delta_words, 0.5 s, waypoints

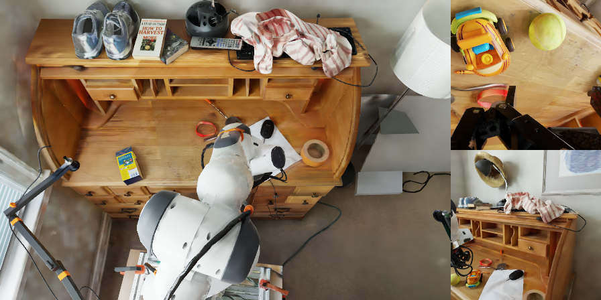R -6 1053 475, -49 81 31, -78 -26 -56, 82. Camera 1218, 0 89 45, 100 0 0

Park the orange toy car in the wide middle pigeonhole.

R right 56 down 50 away 33 tipaway 12 ccw 5 tipleft 1 open 1
